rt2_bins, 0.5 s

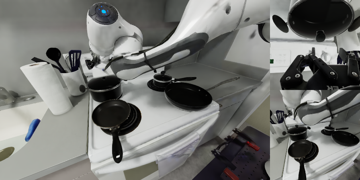R 742 501 225, 77 2 -64, 1 100 4, 67. Camera 185 567 407, 75 -38 -55, -48 -88 -4

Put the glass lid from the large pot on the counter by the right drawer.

0 128 128 127 127 128 127 64
